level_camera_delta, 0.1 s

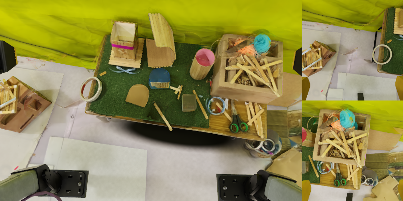R 350 404 207, 0 88 48, 100 2 -5, 93. L -362 400 226, 1 87 50, 100 -1 -1, 93. Camera 710, -2 96 29, 100 2 0

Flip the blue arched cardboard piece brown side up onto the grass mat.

L510506500500498500500
